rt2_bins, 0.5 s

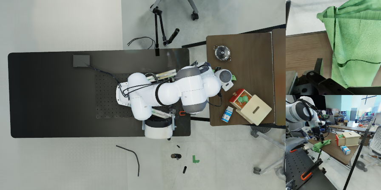R 503 117 52, 8 -1 -100, 5 100 0, 89. Camera 12 55 1991, 0 -3 -100, 100 2 0

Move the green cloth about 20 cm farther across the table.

0 122 133 120 128 128 127 0
